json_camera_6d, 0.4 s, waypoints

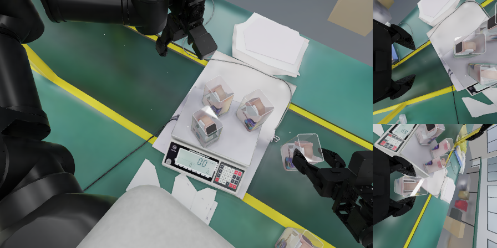R 367 79 692, -2 -49 87, 100 -3 1, 67. L -31 -243 748, -12 19 98, -86 48 -20, 84. Camera 884, 0 -36 -93
{"right": {"position": [0.367, 0.079, 0.692], "rotation": [-0.022, -0.873, -0.487, 0.999, -0.031, 0.011], "gripper": 0.067}, "left": {"position": [-0.031, -0.243, 0.748], "rotation": [0.504, 0.858, -0.103, -0.856, 0.479, -0.195], "gripper": 0.084}}

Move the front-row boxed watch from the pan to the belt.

{"right": {"position": [0.416, 0.100, 0.713], "rotation": [0.053, -0.875, -0.482, 0.996, 0.078, -0.032], "gripper": 0.053}, "left": {"position": [-0.031, -0.243, 0.748], "rotation": [0.505, 0.857, -0.104, -0.855, 0.480, -0.194], "gripper": 0.083}}
